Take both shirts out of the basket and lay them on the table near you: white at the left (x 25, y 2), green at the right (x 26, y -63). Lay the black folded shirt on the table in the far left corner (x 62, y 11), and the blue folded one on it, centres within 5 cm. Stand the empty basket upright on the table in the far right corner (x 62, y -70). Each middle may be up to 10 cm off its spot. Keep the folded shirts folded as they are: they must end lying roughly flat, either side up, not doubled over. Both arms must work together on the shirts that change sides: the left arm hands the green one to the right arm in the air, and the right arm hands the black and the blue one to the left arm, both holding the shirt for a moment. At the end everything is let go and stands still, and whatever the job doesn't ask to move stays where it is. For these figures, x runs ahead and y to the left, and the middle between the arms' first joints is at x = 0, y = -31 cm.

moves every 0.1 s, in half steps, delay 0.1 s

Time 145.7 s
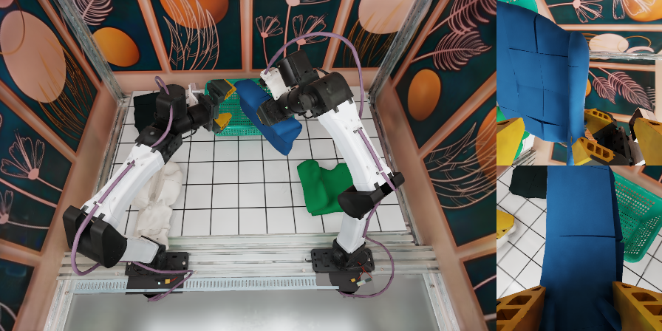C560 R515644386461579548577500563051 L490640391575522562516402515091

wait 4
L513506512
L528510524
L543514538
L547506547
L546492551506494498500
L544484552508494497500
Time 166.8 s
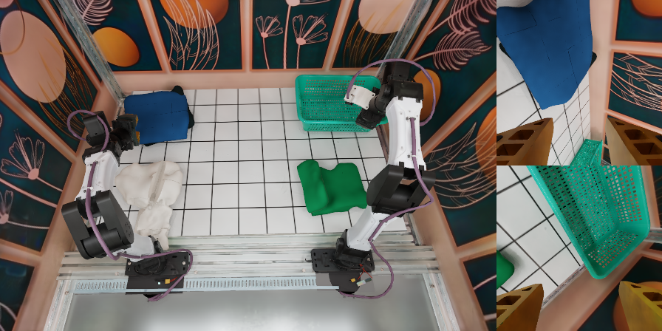C560 R598670408507586551543451576065 L403682401510554583505416554041

hold
hold
hold
hold
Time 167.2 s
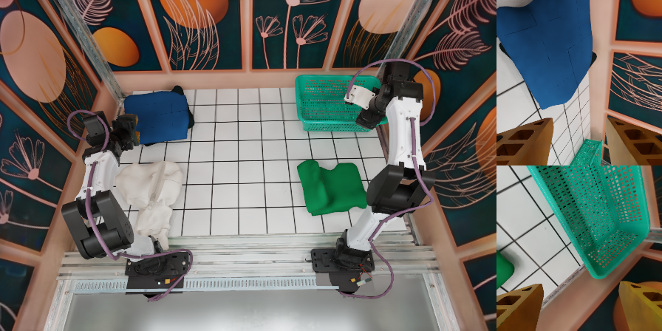C560 R598670408507586551543451576065 L403682401510554583505416554041

hold
hold
hold
hold
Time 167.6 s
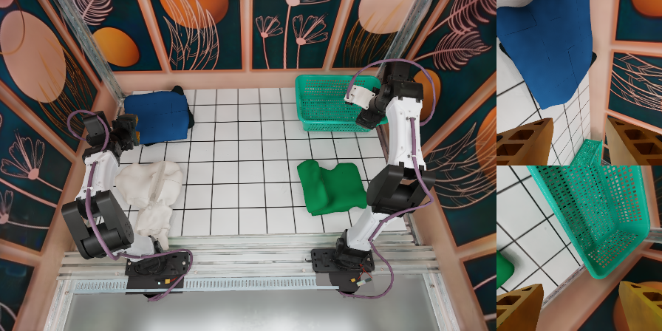C560 R598670408507586551543451576065 L403682401510554583505416554041

hold
hold
hold
hold
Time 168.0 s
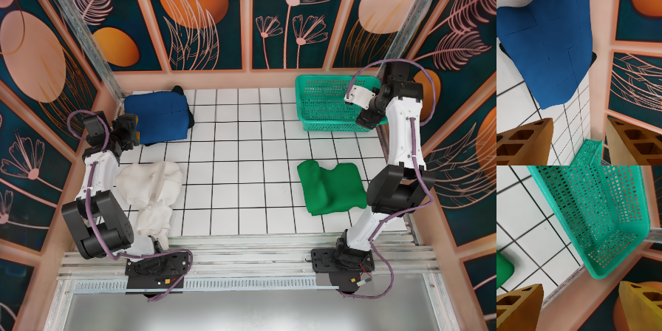C560 R598670408507586551543451576065 L403682401510554583505416554041

done
